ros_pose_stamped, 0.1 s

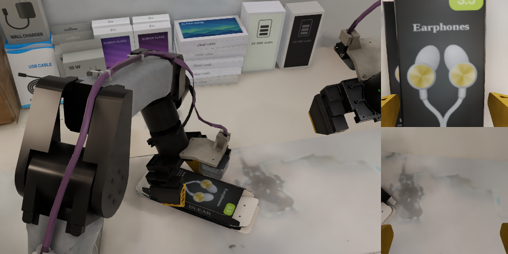R 271 -274 216, 48 -1 -88, 1 -100 2, 92. L 321 -26 50, -33 -24 -91, -77 63 11, 79. Camera -77 76 620, 68 -18 -71, -25 -97 0
right_pose: {position: {x: 0.2708, y: -0.2737, z: 0.2164}, orientation: {x: 0.969, y: 0.008, z: 0.246, w: 0.006}}
right_gripper: {position: 0.0925}
left_pose: {position: {x: 0.3212, y: -0.0262, z: 0.0496}, orientation: {x: 0.428, y: -0.879, z: 0.037, w: 0.206}}
left_gripper: {position: 0.0787}

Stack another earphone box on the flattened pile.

right_pose: {position: {x: 0.2706, y: -0.2736, z: 0.2163}, orientation: {x: 0.969, y: 0.007, z: 0.245, w: 0.006}}
right_gripper: {position: 0.0930}
left_pose: {position: {x: 0.3209, y: -0.0265, z: 0.0496}, orientation: {x: 0.428, y: -0.879, z: 0.037, w: 0.206}}
left_gripper: {position: 0.0890}
